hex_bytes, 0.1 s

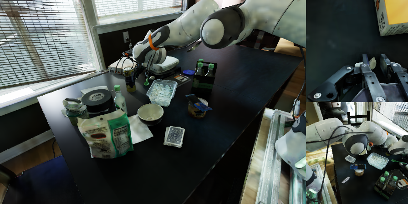R -137 464 936, -44 87 24, 49 0 87, 25. Camera 480, -2 59 81, 100 4 0

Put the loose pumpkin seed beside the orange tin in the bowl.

80A8037FD7F98007F8BDA
